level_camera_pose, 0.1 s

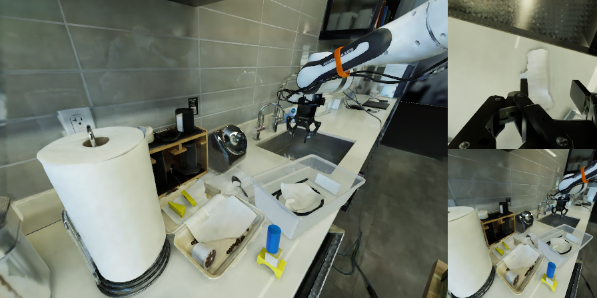R 347 321 735, -2 100 1, 86 2 -51, 53. Camera 453, 1 46 89, 100 -3 0
R587580434498600501586502449053

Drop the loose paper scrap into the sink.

R587590434498600501586502449054
